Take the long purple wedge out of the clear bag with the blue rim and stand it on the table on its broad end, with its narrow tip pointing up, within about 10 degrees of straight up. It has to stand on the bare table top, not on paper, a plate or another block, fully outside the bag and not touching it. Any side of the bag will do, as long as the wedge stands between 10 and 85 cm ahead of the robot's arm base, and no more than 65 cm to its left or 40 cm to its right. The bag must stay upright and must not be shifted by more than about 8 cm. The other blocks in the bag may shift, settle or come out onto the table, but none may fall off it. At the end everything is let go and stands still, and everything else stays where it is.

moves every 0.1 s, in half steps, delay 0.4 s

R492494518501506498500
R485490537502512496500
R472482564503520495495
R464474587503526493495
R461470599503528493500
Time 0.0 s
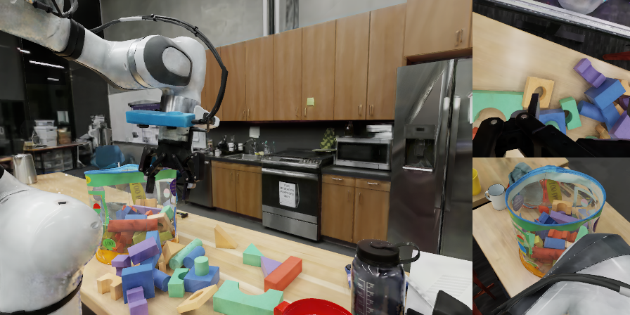C508 R460545399483597481407490534088e403467315

R463468604503530495500
R462468606503532495500
R463466607503532495500
R472472584502526496500
R469474585502526496494
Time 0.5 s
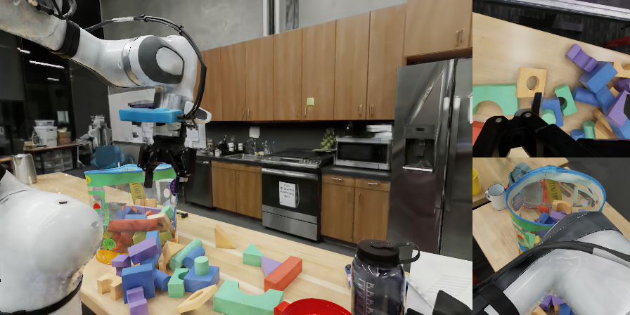C508 R454542410485598485411494546083e403465318

R467474589502528496494
R462472599503530495495
R468476582502524496500
R467478586502524496500
R467478590502526496500
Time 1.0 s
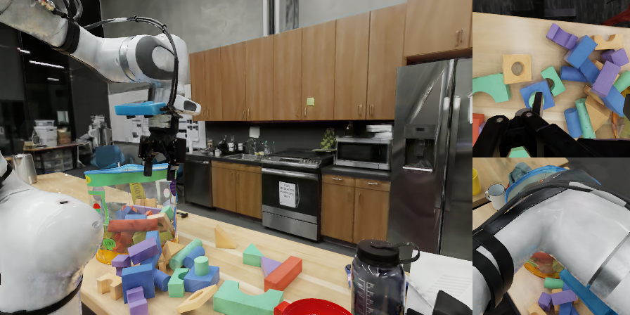C508 R449538424487599488420497560077e405462325

R462476601504530495500
R467480584504524497500
R466482588504526497493
R464482591504528497493
R460482600504532497495
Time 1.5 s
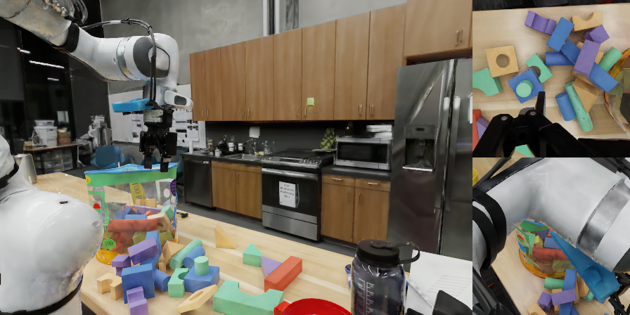C508 R442535440491599492430500572077e407459333

R466484583501526498500
R467486586501526498500
R466488592503528499500
R464488600504530497500
R472490584502524496500
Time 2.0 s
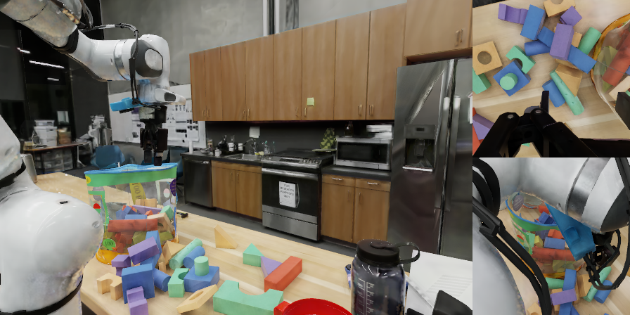C508 R437533452494600494441501580070e409458340

R473490587502526496493
R476490590501528494493
R473490600502530492495
R479492583501524494500
R477494587501526494500
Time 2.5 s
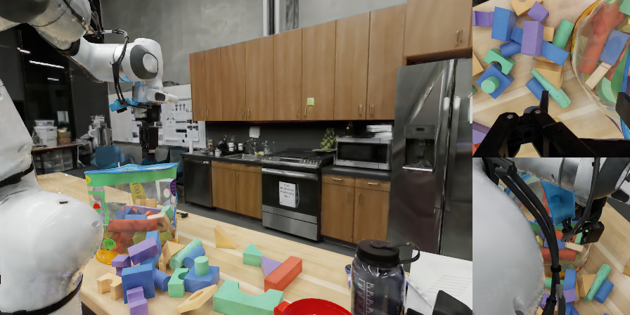C508 R429532467495600497454500589066e413457351

R477492591502528492500
R472490602502530492500
R475492586503524495500
R474494585502524496493
R476494579502522496493
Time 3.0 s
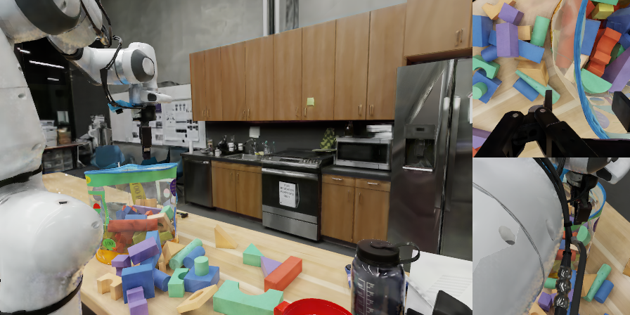C508 R424531480499600498469501595063e417457361

R476492575503522495495
R475492568502520496500
R477492558499516497500
R484492543499512497500
R488492534498510499500
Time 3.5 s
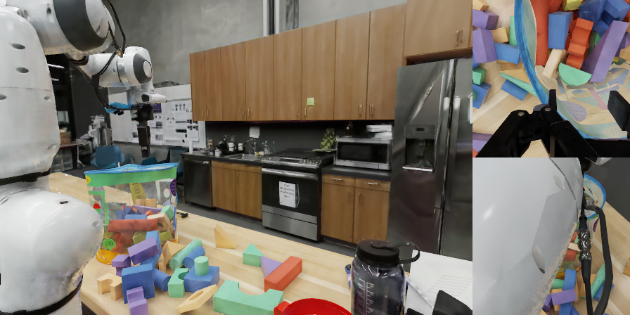C508 R421531492502600500481500598056e421459371

R490492526496510498500
R490490522496510498500
R491490520496510498500
R489492519496508498500
R489492519496508498500
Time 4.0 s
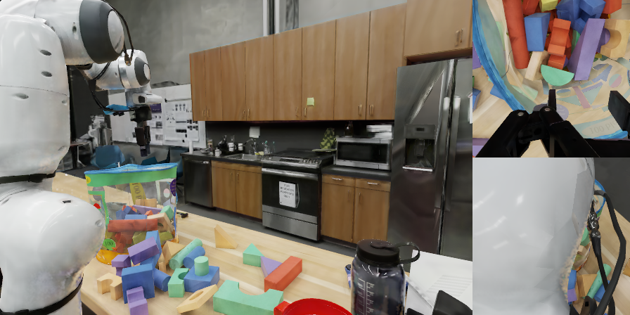C508 R418531500504600502488498599057e424461379

R491492514496508498500
R493492510496506498500
R496492505495504497500
R497492501495504497500
R497492501
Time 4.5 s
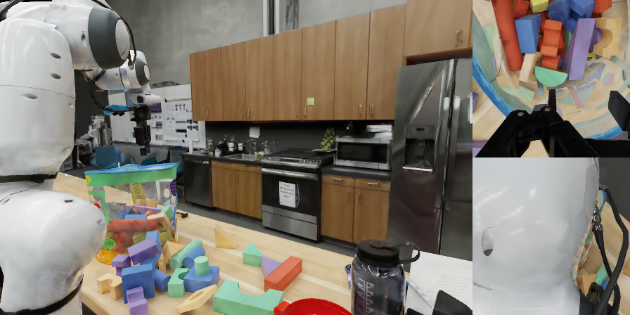C508 R416531503504600502491498600057e424463382

R498494499
R497494501
R497496501
hold
hold
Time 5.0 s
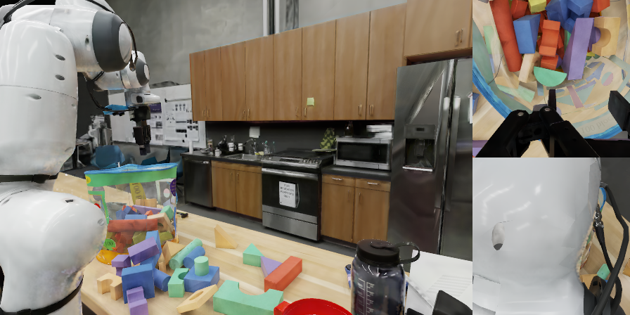C508 R416531504505600501493500600057e425463383

hold
hold
hold
hold
R504520502502500496500
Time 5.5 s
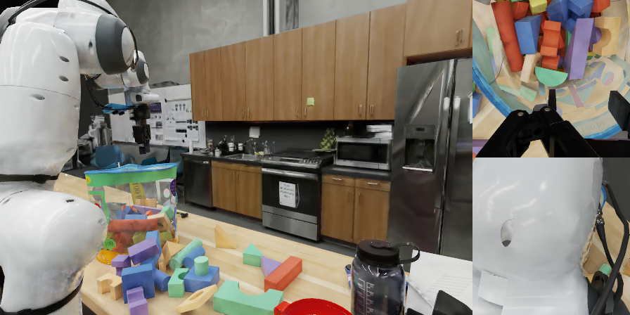C508 R416530504505600500493500600057e425464385

R506540507502500492500
R509568513503500488500
R509592518505500485500
R510602522506500483500
R512606521506500483500
R512604521508500484500
R516604523508500482500
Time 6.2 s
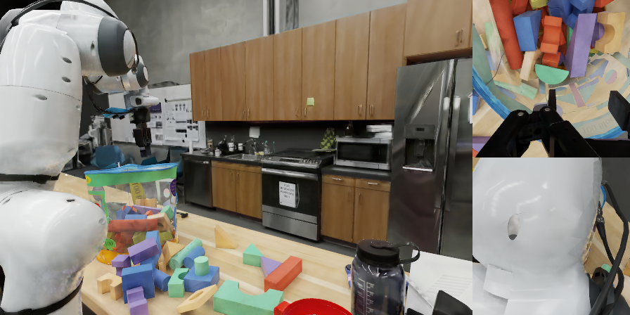C508 R417536505511599499494502600057e425465387

R515578516509500486500
R514578513507500490500
R514580513506500492500
R516582514506500492500
R518594513505498494500
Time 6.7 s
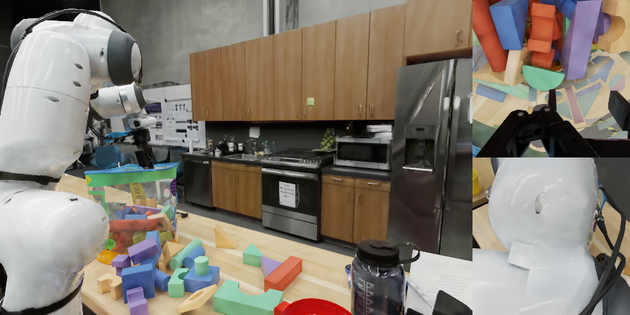C508 R419554509522598500494501600057e426468392

R516600512506498496500
R515590509505498498500
R516584508
R513572506
R511562505506498501500
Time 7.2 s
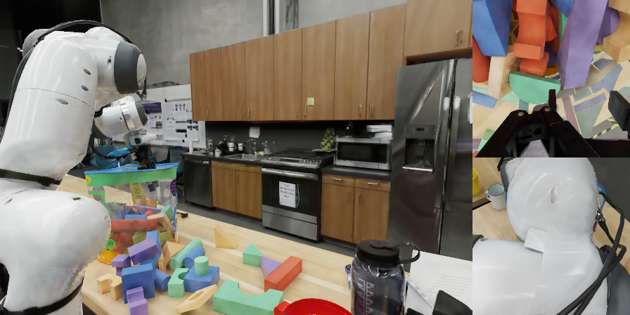C508 R421569511527596501495501600057e427472397

R509554504506498501500
R508544502
R508536502
R506530501
R506526501
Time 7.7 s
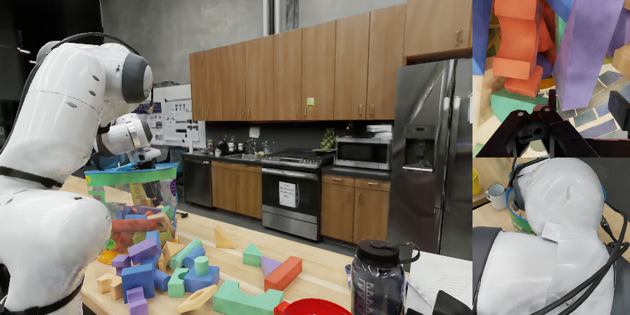C508 R423583512528596501495501600057e428476402

R504526500
R504526500
R506528501
R506522501
R504516500
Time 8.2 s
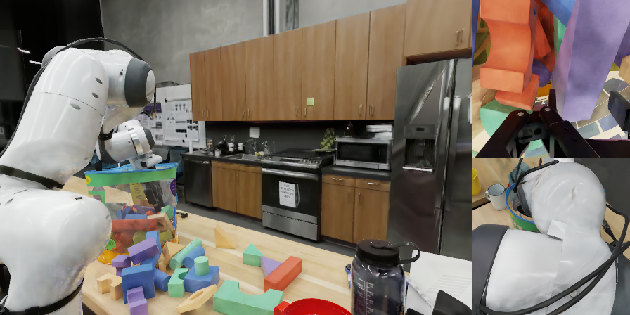C508 R424587513528596501495501600057e429477404

R504510500
R504508502
R504508502
R504508502
R503506499
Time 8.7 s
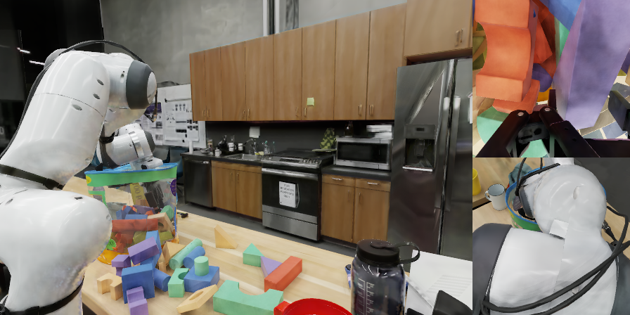C508 R424589513528596501495501600057e429478405

R504502497
R503496495
R501496494
R501496494
R501496494
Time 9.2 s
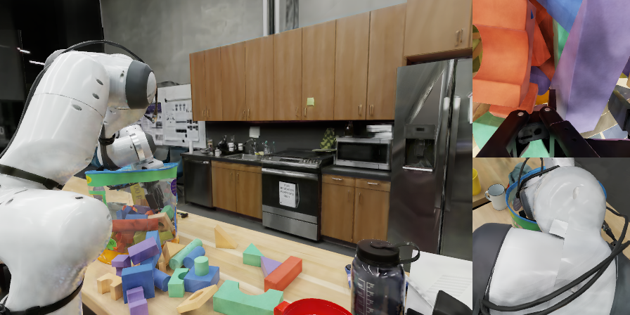C508 R425591514527596503495498600057e429478405

R500496496
R499496497
R499496497
hold
hold
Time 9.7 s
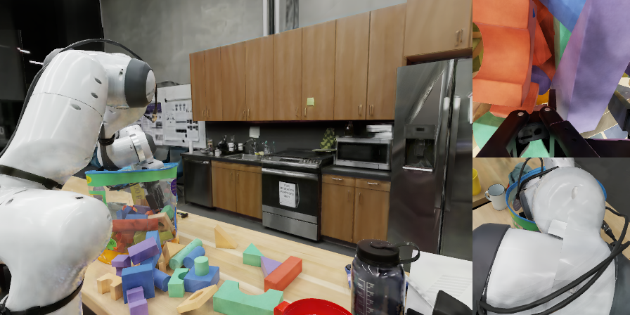C508 R425591513527596503494498600057e429477404

hold
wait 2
R500500500498500499460
R500500500498500499460
R500500500498500499460
R500500500498500499460
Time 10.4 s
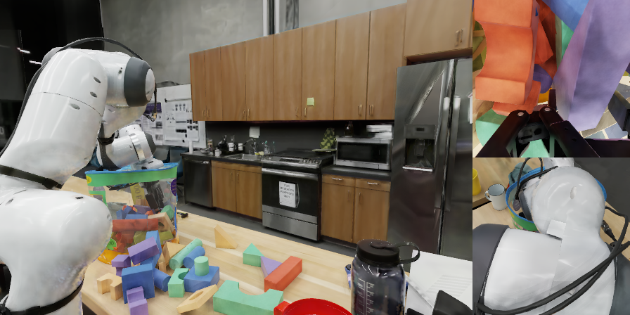C508 R425590513528596504494498600056e429477404

R500502500498500499464
R500502500498500499464
R500500500498500499464
hold
hold
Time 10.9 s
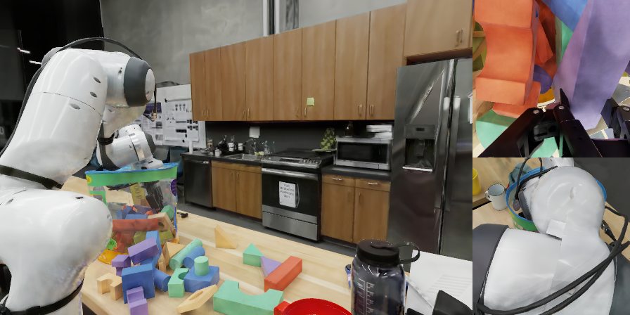C508 R425590513528596504494498600036e429477404

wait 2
R500480500
R497460501
R493422497
R488390492
R482360487499500511490
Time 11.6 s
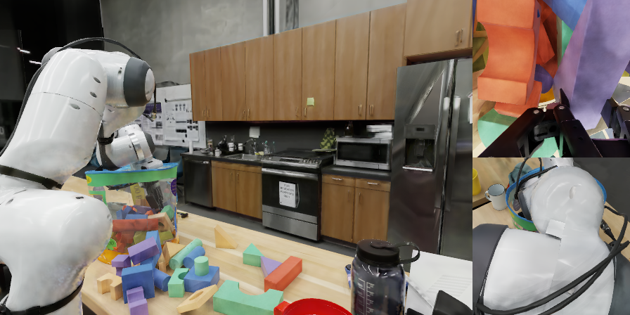C508 R425590512528596503494499600035e428476403

R476346485497500516490
R481338484498504523490
R485336489501510527490
R491338491503514530490
R494340495505516531490
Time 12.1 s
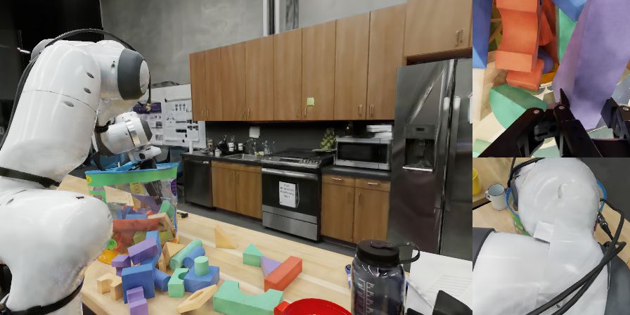C508 R423569511527596501496500600035e426472397

R506344505508518535490
R517346515507520536490
R546366535509520537490
R569384550511520538490
R571418555509518533490
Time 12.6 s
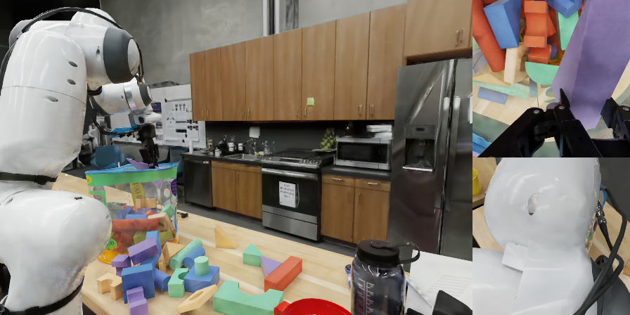C508 R422539510511599502507498600035e426467390

R566448557506514529490
R540478547503508521490
R518494537504504515490
R504500529502500510490
R501498521503500508490
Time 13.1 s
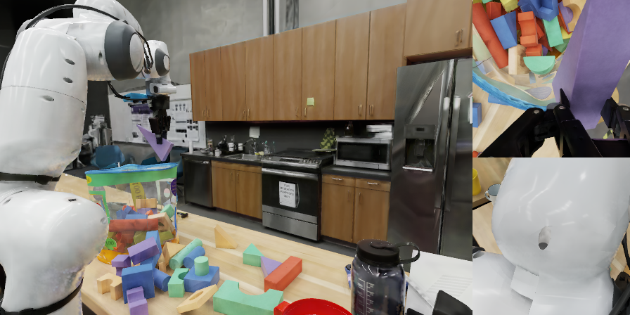C508 R432520513496600506518495598035e429467390

R501496516504500506490
R502496514504500506490
R503498512
R504500511
R506502507
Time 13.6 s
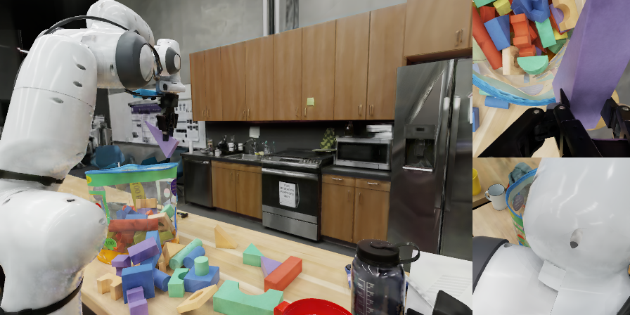C508 R434519517491599506520495598035e432470394

R503502504
hold
hold
hold
hold
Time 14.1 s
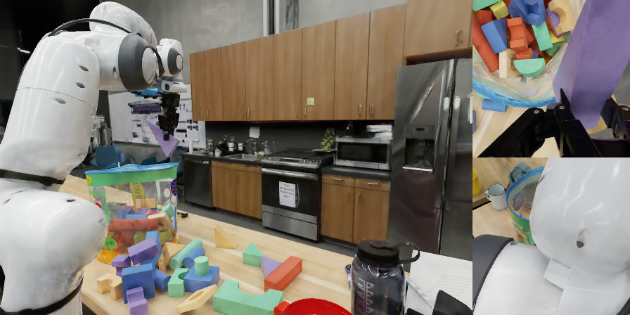C508 R435519518489599507520495598035e433471395

hold
hold
hold
R509502504502502505490
R516504508503502512490
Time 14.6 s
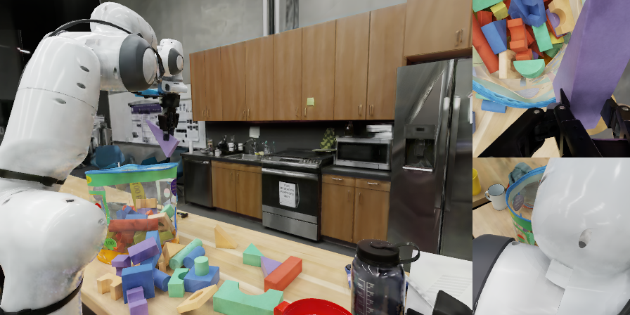C508 R434519518489599507520495598035e434471395

R532506517508504526490
R545512526510506536490
R558516532513508543490
R565518537514508546490
R563520540515508549490
R559518543515506549490
R552530544514506551490
R550540545516506551490
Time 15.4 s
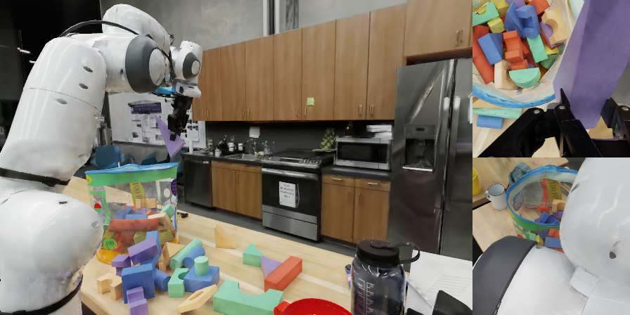C508 R442520521468594513525495597035e440473395

R541562539514506546490
R534578536512506541490
R523584531509506533490
R511592523508504526490
R501596516506504520490
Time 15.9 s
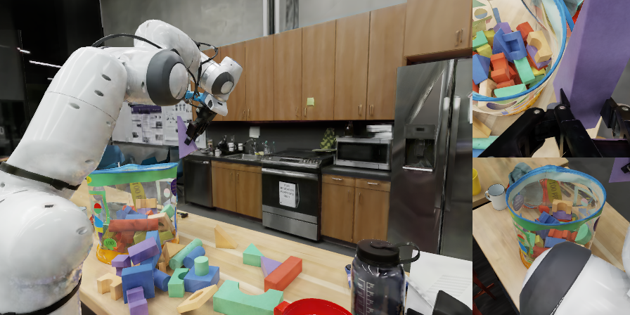C508 R454525526441577523531495595035e451479398

R498600510505504518490
R493576506503504512490
R493578501501504512490
R493582501501504512490
R496594500503504512490
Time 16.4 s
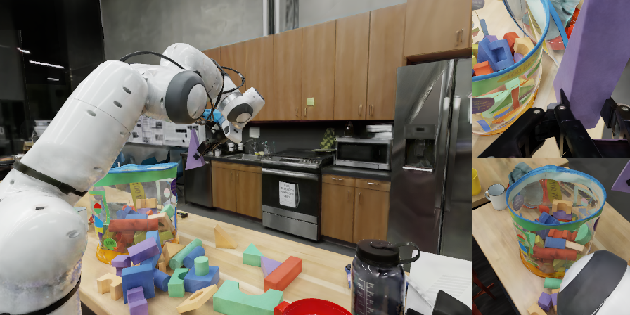C508 R459543530428563529535496594034e459487401

R496578500502502510490
R496584500502502510490
R496588500501502512490
R495598502501504512490
R495578502500502509490
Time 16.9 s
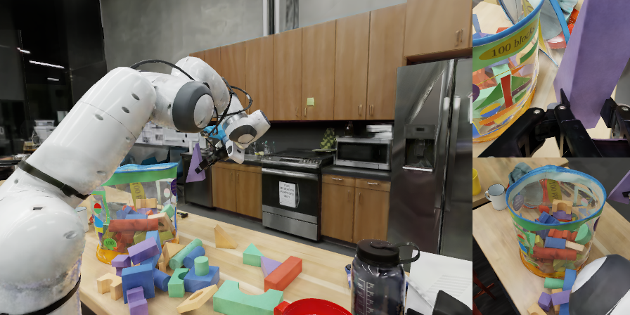C508 R460555531424557531536497593034e463491403

R495584502500502509490
R495586502500502509490
R496590505502504510490
R496600505500504509490
R496606505501502507490
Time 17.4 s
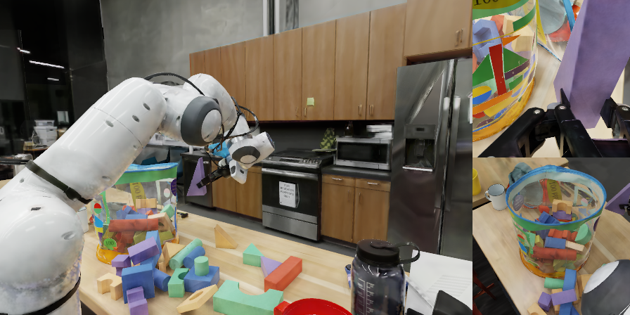C508 R460570531420551533537498593034e467499405

R494594504
R495586506
R496576509
R496566509
R495560511
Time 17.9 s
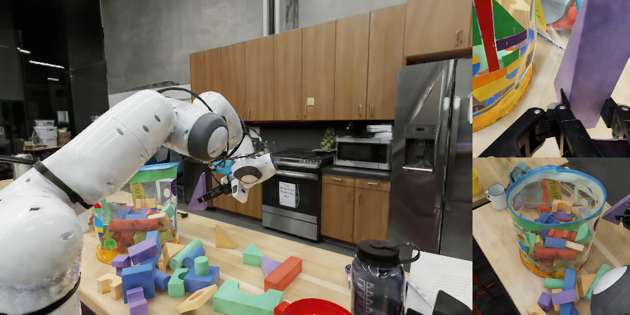C508 R460585530418546534538499593034e470505407

R495552511
R493546510
R494542508
R494540508
R494540508
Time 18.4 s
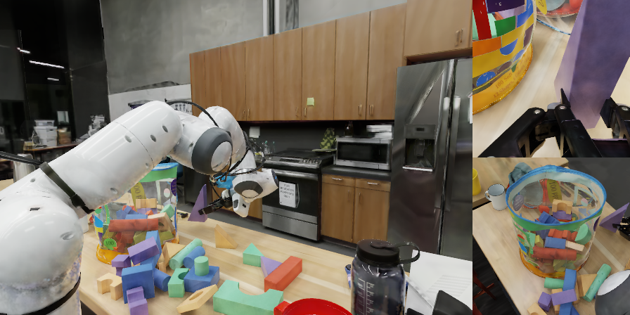C508 R461596530418545535538499592034e471512409

R493540506
R493540506495500496490
R494534504496500494490
R494528504496500494490
R494524504496498494490
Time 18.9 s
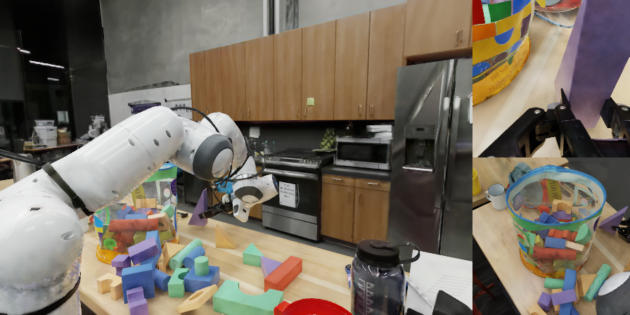C508 R461600530417544535539499592034e472515410

R494522504496498494490
R494522504496498494490
R492522503495498496490
R493520501495498496490
R497516501
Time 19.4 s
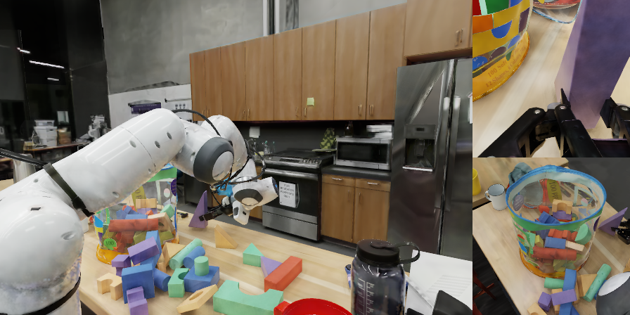C508 R461601531418544536539498592034e472516410

R500508500
R504502500
R504500500
R504500497
hold
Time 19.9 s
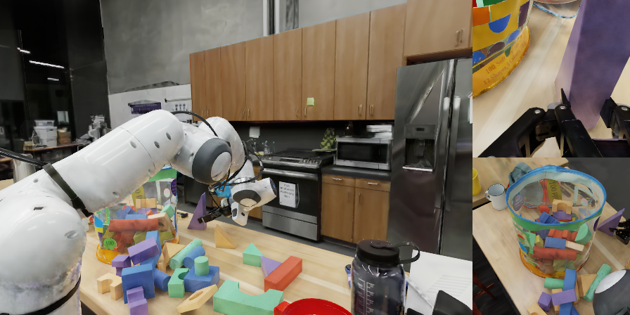C508 R459604531418546534538499593034e471517411

hold
hold
hold
hold
hold
hold
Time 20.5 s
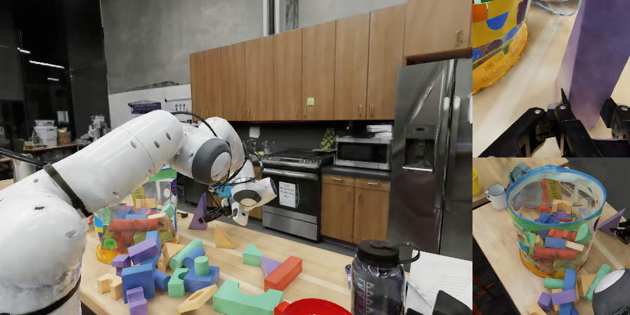C508 R460604531418546534538499592033e471517412

R499498497500500500532
R499498497500500500532
R499498497500500500532
R499498497500500500525
R499498497500500500516
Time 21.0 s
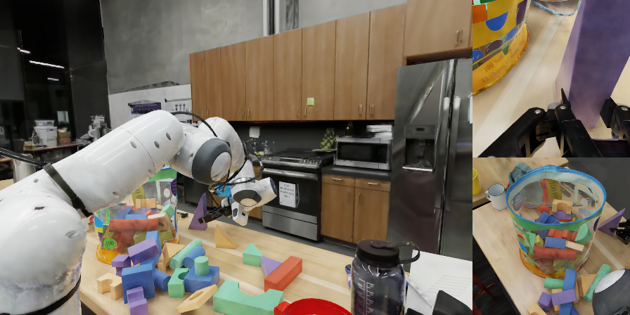C508 R460604531418546534538499592033e471517412

R499498497500500500507
hold
hold
hold
hold
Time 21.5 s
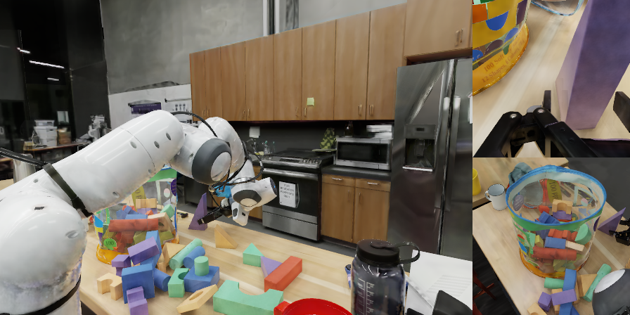C508 R460604531418547534538499592066e471517411

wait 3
R514486493
R527476489
R550452479
R563430470
R565406464
R563392463
R547404471
